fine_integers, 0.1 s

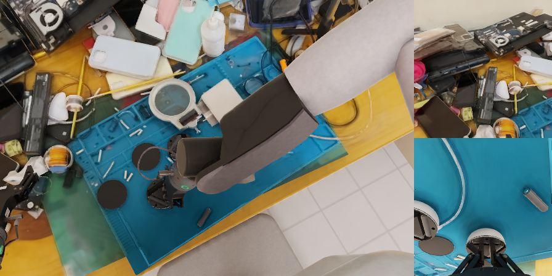R 323 65 33, 12 33 -94, -94 34 0, 8. L 469 323 126, 79 -20 -58, -26 -97 -3, 70. Camera 158 52 810, 29 -15 -95, -45 -89 0
32349,6526,3343,-16284,23220,2943,806,46877,32273,12570,26851,-3702,13891,7040

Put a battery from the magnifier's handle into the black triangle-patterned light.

32357,6426,2874,-16312,23237,2913,828,46877,32273,12570,26851,-3702,13891,7040
